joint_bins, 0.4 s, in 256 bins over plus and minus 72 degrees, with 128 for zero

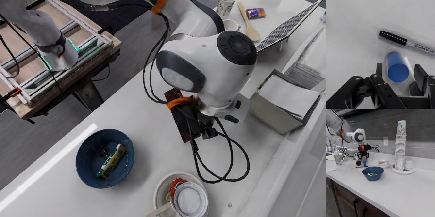R joints 2 41 9 -81 -7 121 -47, 716 109 57, 0 0 -100, -87 50 0, 51. Camera 773 -127 605, -30 34 -89, 74 67 0

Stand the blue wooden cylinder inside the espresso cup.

128 128 128 128 128 128 128 30
